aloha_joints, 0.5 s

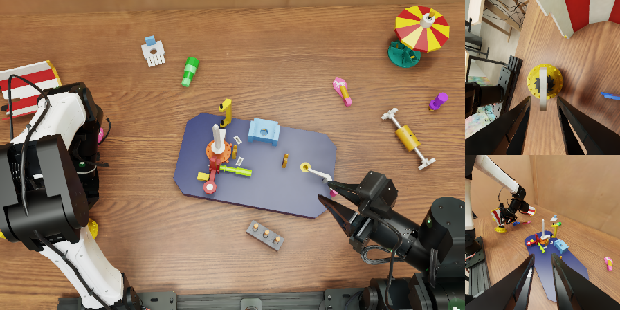R joints 1 21 30 -34 -46 -18, 182 -125 253, 61 73 -30, 76 -65 -2, 26. L joints 11 116 76 -88 -21 -101, 202 353 79, -64 24 -73, 76 32 -56, 39. Camera 30 36 886, 33 -1 -94, -2 -100 0
[0.190, 2.024, 1.319, -1.534, -0.368, -1.759, 0.43, 0.018, 0.372, 0.526, -0.593, -0.803, -0.306, 0.28]

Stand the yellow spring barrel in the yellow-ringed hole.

[0.203, 1.982, 1.276, -1.488, -0.379, -1.759, 0.44, 0.018, 0.372, 0.526, -0.593, -0.803, -0.306, 0.28]
